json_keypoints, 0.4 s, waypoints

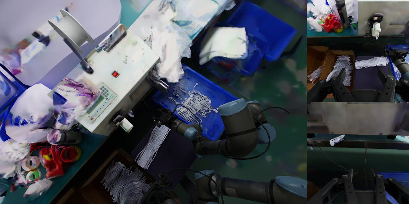R 595 28 -33, 88 6 -48, 7 -100 0, 53. L 375 330 327, 49 0 -87, 1 -100 1, 87. Camera 477 189 1147, 14 -18 -97, -77 -64 0
{"right": {"points": [489.2, 20.9, 24.1, 592.1, 64.3, -33.0, 597.1, -8.3, -32.8]}, "left": {"points": [316.6, 329.8, 431.5, 375.5, 276.3, 327.0, 374.4, 383.3, 326.3]}}

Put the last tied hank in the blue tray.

{"right": {"points": [546.6, 131.1, 67.6, 652.9, 175.6, 18.1, 658.6, 102.9, 18.7]}}
